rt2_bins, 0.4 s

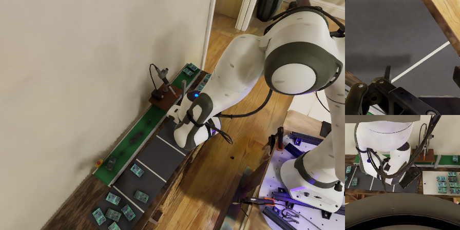R 494 68 73, 9 13 -99, -71 71 3, 88. Camera 311 430 993, 27 -43 -86, -85 -53 0

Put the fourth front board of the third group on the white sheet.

0 129 165 128 130 126 157 1
